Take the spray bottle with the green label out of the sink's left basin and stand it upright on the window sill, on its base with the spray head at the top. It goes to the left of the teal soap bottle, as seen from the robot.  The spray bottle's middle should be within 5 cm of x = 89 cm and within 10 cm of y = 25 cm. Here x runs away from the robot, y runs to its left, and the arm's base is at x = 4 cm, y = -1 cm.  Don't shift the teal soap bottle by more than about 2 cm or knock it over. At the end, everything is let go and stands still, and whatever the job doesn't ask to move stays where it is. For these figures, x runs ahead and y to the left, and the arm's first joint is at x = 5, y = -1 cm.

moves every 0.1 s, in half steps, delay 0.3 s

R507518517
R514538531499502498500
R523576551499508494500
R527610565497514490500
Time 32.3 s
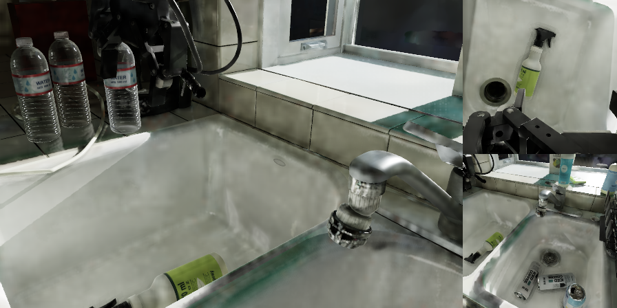C525 R466539375480598506424481562088e406451281

R527640565497520486500
R526656558495522482500
R523664549494526480500
R521664541493526479500
R519662535495528478500
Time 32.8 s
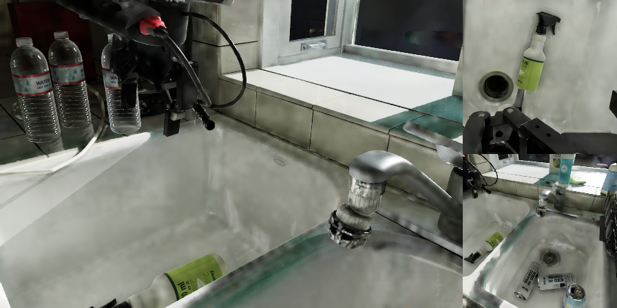C525 R471557385486599507428485567088e413452289

R517662532495528478500
R514664527497524481500
R512666523498522483500
R510658519499514489500
R510650515501510493500
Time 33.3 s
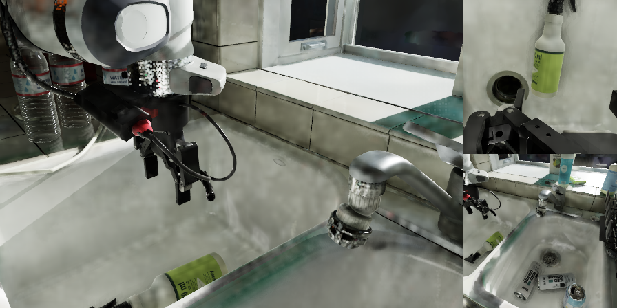C525 R473589391500600504438497579088e423457304

R511622512501506497500
R515596512
R516556514
R517526516
R516506517
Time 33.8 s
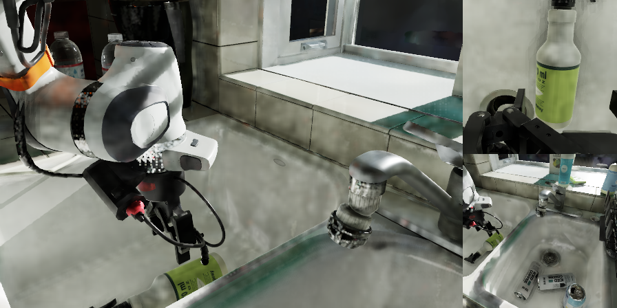C525 R473616391504600503443500582088e433465317

R515496515
R513496511
R508498507
R504502503
hold
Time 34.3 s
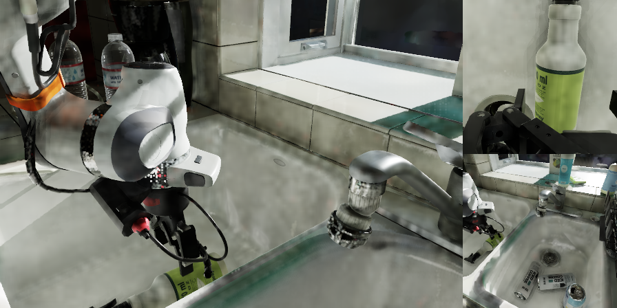C525 R474619393504600504443500582088e436468321

hold
hold
hold
hold
hold
